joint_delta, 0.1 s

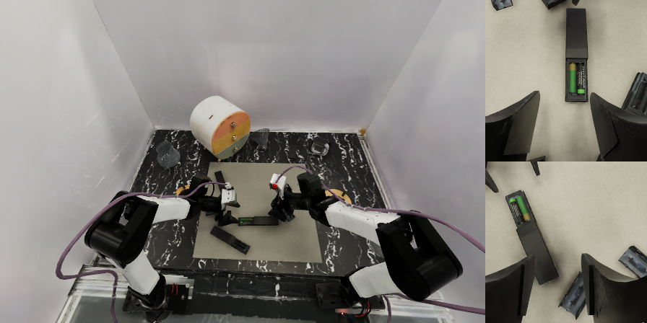R joints 24 86 36 8 -35 -25, 289 -88 75, 34 77 -54, 91 -41 -1, 54. L joints -23 101 41 12 57 42, 273 49 52, 1 -91 -41, -100 -1 1, 60. Camera -81 8 817, 62 2 -78, -1 -100 -3

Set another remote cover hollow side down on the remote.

R509450442553643615502 L538463533398547484499
